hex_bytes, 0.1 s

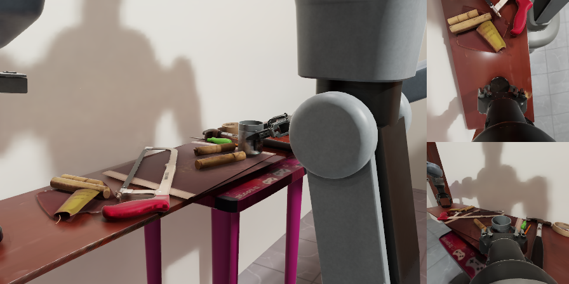R 97 241 1055, -94 34 11, 11 0 99, 66. L -357 285 570, 0 100 -1, 70 0 -72, 71. Camera 296, 0 24 97, 100 0 0

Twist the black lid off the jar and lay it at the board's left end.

7F3805807800800800B478007FF812800800800A76
